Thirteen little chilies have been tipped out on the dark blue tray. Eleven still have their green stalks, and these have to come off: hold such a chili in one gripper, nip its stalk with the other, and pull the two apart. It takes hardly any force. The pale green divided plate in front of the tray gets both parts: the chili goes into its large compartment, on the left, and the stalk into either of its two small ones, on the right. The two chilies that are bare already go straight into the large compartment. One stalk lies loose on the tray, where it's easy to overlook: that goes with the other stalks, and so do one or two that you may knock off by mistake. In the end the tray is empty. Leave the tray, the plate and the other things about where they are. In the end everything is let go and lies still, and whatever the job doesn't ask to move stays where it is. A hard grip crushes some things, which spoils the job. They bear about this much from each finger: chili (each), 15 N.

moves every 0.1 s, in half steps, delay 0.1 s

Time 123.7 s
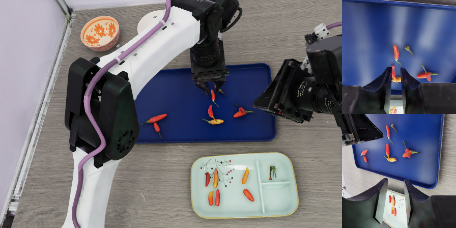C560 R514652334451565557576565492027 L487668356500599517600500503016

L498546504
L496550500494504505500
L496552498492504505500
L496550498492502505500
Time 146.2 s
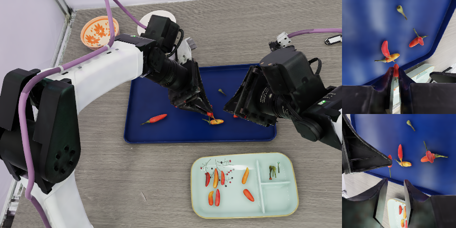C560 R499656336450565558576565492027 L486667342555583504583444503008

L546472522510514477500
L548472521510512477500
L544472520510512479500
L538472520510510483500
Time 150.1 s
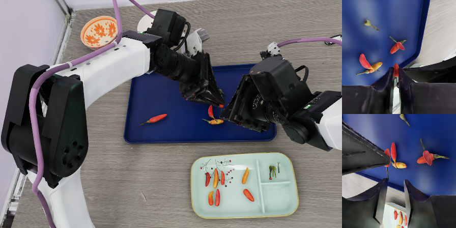C560 R496664335451568555578563492027 L493664345565576504576435494008

R476500518507504505500
R479494516507506505500
R481490516507506505500
R483488516507506505500
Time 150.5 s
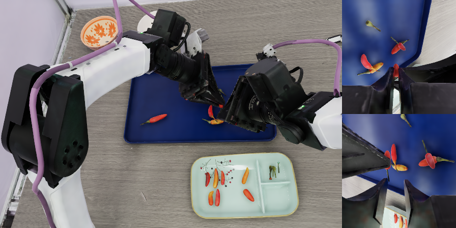C560 R494666336451568555578563492027 L493665346565576504576436494008

R485488515507504505500
R485488515507504505500
R485488515507504505500
R487488515507504505500
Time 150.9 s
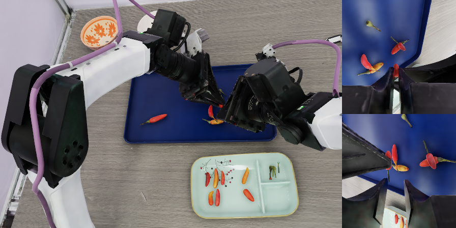C560 R493666336451567555577563492027 L493665346565576504576435494008

R491488513504504504500
R497492508
hold
R502502496
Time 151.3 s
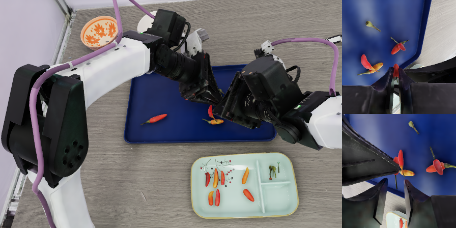C560 R492664339451564559576565492027 L493665346565576504576435494008

R501504494
R501504494
R501506494
R501504494
R501504494
R501504494
R502504496
R504504496
R504504496
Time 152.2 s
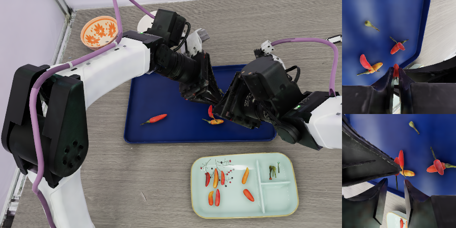C560 R492664338451565558576565492027 L493664345565576504576435494008

R502502498
hold
hold
hold
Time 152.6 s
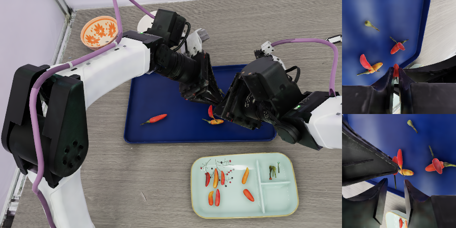C560 R492664338451565558576564491027 L493664345565576504576435494008

hold
R500500500502500500473
R500498500502500500473
R500498500502500500483 L500498500
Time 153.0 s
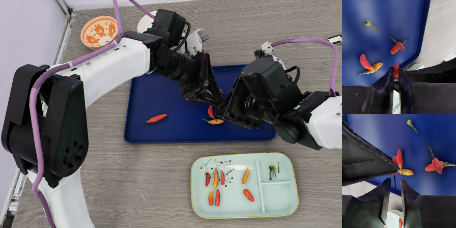C560 R492664338451565558576564491010 L493664345565576504576435494008

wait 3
R500500496
R499498492
R500500484 L500498502
R500500478 L500498504
R501494470 L501492506
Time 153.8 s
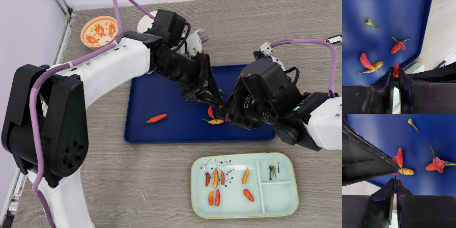C560 R492664337451565558576564492004 L493665345565576503576436495008

R500488464 L503486510
R522484456 L495480492
R540478452 L486474475
R560474452493502495497 L485474445507500505500
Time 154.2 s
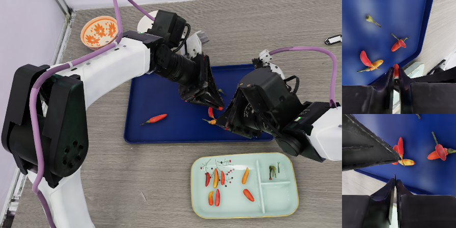C560 R493664331451566557577564493004 L492665343564577501577436496008

R566472453490500485497 L486474423509498513500
R560478458488498481497 L493476428514498517500
R567496449485496473497 L499486426514498521500
R571510441481494468497 L497496428514496525500
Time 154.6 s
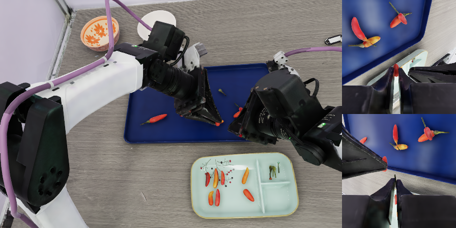C560 R499659324453569555580560493004 L491661330560580501580440494008

R571514441481494468497 L492504435512492525500
R572516439483496466497 L491504433515492527500
R572516437483496466497 L491502433515490527500
R570516439485496467497 L490504437515490527500
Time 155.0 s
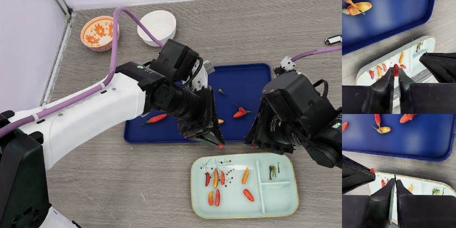C560 R507659317461579548587548491004 L491661316551586504586449491008

R560532438483496466497 L489508433513490527500
R552548435482494464497 L485512431511488529500
R542556436483494466497 L483516433511488529500
R536560452485496473497 L480524440511488529500
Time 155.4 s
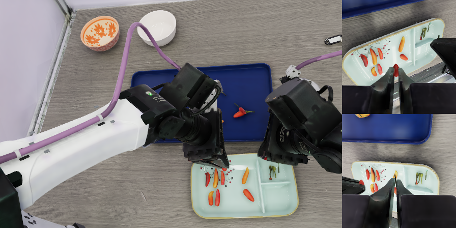C560 R512662309470586542593537492004 L492661303542591507590459489008

R531560471490500479497 L479532452511488527500
R527556485494502484497 L478536462510488525500
R519552492497502488497 L479534470510488521500
R512536499499502494497 L480524484510488517500
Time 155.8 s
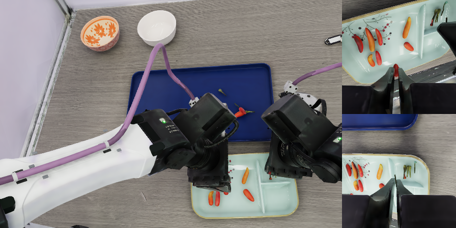C560 R515668305475589538595530491004 L492665295534594508594467489008

R506522503 L484524498509490511500
R504516504 L487522509511492507500
R506514501 L487526511511494505500
R508514499 L493526513510494503500
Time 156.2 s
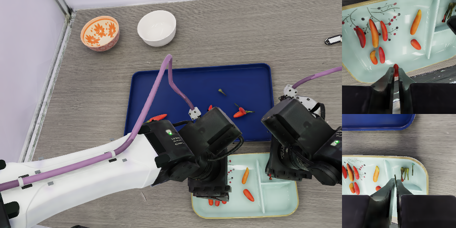C560 R515670305475589539595531491004 L490668292528595509596472491008

R510514499 L497524514510496503500
R506508499 L500524516510496501500
R504504500 L499526514510496503500
L497524512508498503500
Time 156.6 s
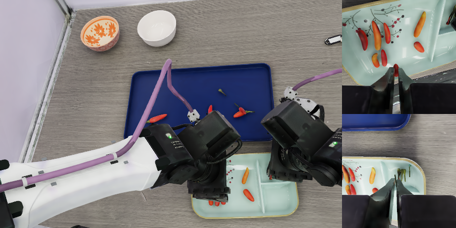C560 R516672305477590538595529490004 L490670292529595510596472492008

L497520512508498503500
L497514512508498503500
L497514512508498503500
L495514513509498505500
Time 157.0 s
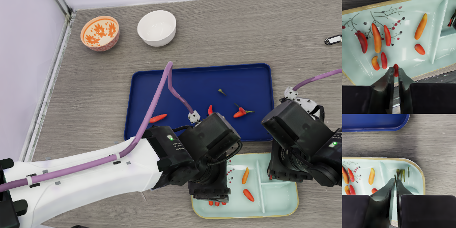C560 R516672305477590538595528490004 L490671292529595510595471492008

L495514511507498505500
L495512511506498503500
L497508506
L498504504
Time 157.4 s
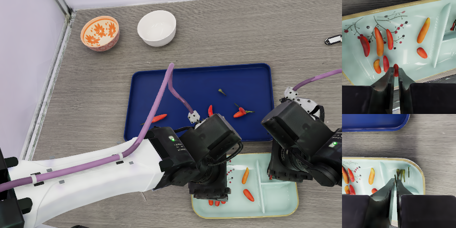C560 R516672305477590538595528490004 L490672293527595513596473492008

hold
hold
hold
hold
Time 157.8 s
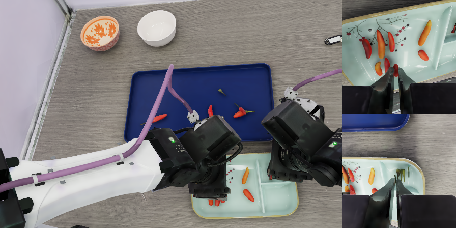C560 R516672305477590538595528490004 L490673294527595514596473492008

hold
R500500500500498500514 L500498498500500500508
R500498500500498500509 L500498498500500500508
R500498500500500500507 L500498498500500500507
hold
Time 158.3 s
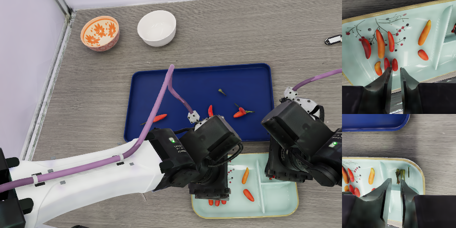C560 R516672305477590538595528491013 L490673293527595514596473492015

R498476504 L496474502
R497452506 L495450507
R483426530505502512500 L484428520502514504500
R469402553512506525500 L479410536504530504500
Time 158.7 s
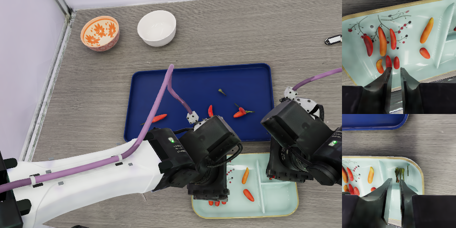C560 R516669306478590538596528490012 L489670293526596513596475491015

R459410572517506532500 L467428553507540505516
R455430579517506534500 L449456555505546510516
R453448573515504533500 L446480541503544510512
R443458580515504535515 L448490539501546510500
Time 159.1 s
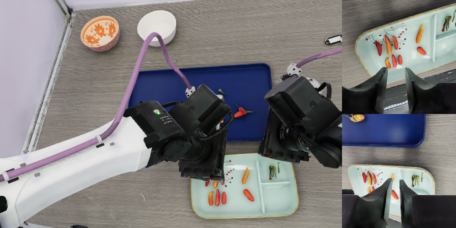C560 R512660315469583545591540490012 L484662302526596514595478476030

R438462588518506536515 L454490545503548508500
R440464586518506536512 L462490546503544506500
R437464593520506538500 L461490550503546506500
R433464597520506542500 L459490552503548506500
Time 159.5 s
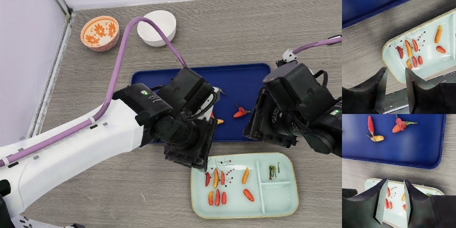C560 R506660324461577550586550490027 L477662309524597512590483460031

R437464593520506540500 L465490550503544506500
R451464571515506533500 L457490556503548506500
R464460546512504525500 L452490561505554506500
R471456533512502519500 L443490570505558506500
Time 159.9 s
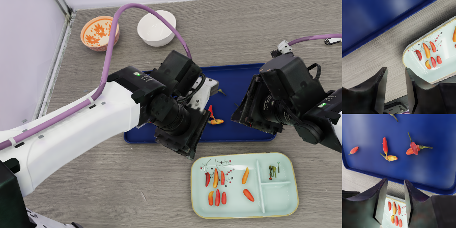C560 R502661333455571555580559490027 L471663317521597509581488443031

R476460526510500515500 L439492574505560508500
R480464524507500513500 L439492572505562508500
R480468522505500514500 L441492572505564508500
R484472520505500512500 L442496566503562506500
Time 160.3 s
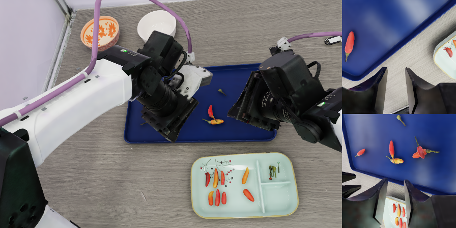C560 R500658335453567557578562492027 L461663329518598508566494425031

R491486511503500508500 L449498557503556506500
R498498502 L458500546500550504500
R500506498 L474498527500538502500
R502506498 L480500524500530500500
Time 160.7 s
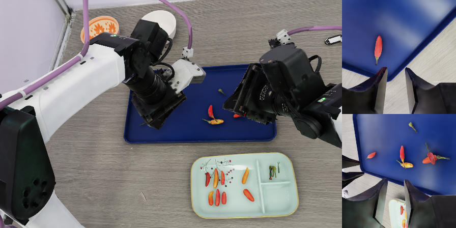C560 R498655336450564558575565493027 L455664337516599506549498413031

R502506498 L482504522500526500500
R502504498 L480506524500522500500
R502504498 L482506524500518500500
R504502498 L486504525500516498500
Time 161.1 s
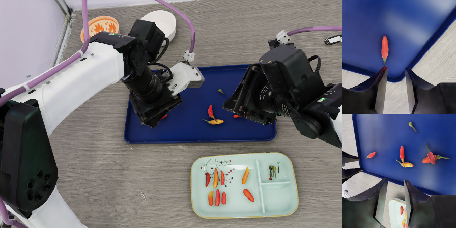C560 R498656336450564558575565492027 L452666338515599504540498408031

R504502498 L488502525502516498500
R504504498 L489502527502514498500
R502502498 L489502527504514498500
R502504498 L490498525504512498500
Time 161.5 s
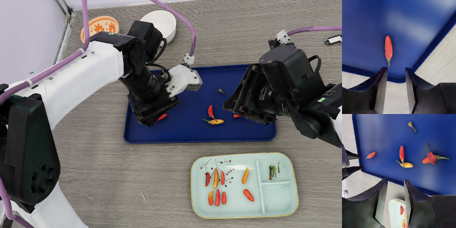C560 R498656336450564558575565492027 L450668340514599503534498406031

R502504498 L494496523504508498500
L496494520504506498500
L498494518
L498494518
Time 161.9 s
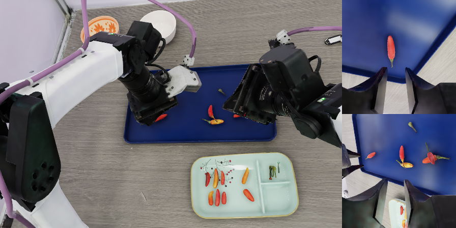C560 R498656336450564558575565492027 L450668340514599504531499405031

L498494516
L499494514
L499496508
hold
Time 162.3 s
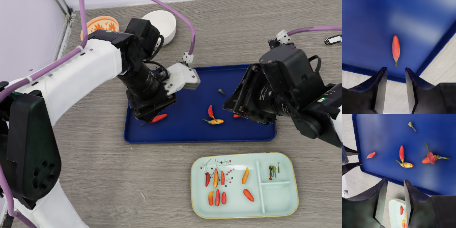C560 R498656336450564558575565492027 L450667343515599505531501405031

hold
L504500496
L504500496
L504500496
L502500496
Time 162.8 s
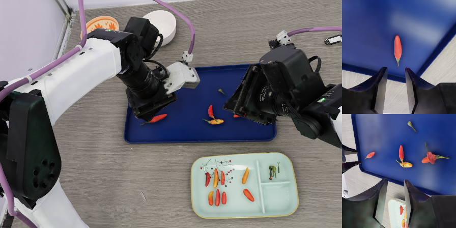C560 R498656336450565558576565492027 L450667343515599505530500405031

hold
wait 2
L508512501
L516522502
L520530504498498500500
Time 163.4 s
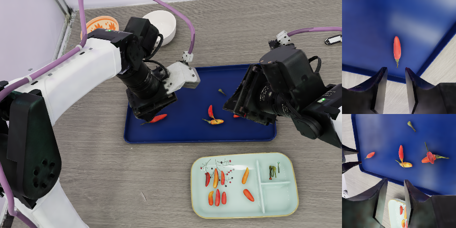C560 R498656336450565558576565492027 L450668343515599504530499405031

L523528508
L521524508
L519520508
L517518506
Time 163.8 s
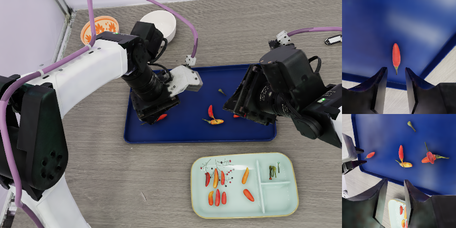C560 R498656336450565558576565492027 L451672343515599503531498405031

L514522503
L512528499
L510530495
L507526489
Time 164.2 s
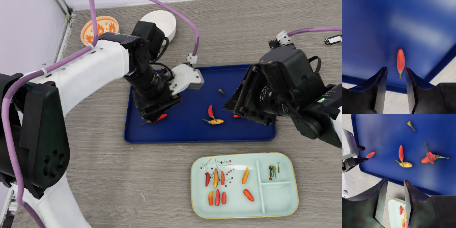C560 R498656336450565558576565492027 L452673345516599505531500405031

L507522487
L507518485
L507516487
L507516485
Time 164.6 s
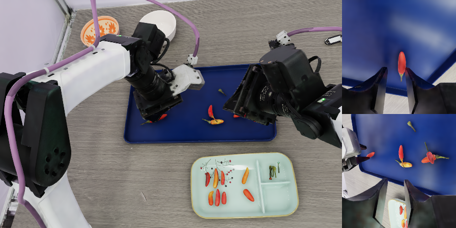C560 R498656336450565558576565492027 L452675345516599505531500405031

L505514487
L503508494
hold
hold
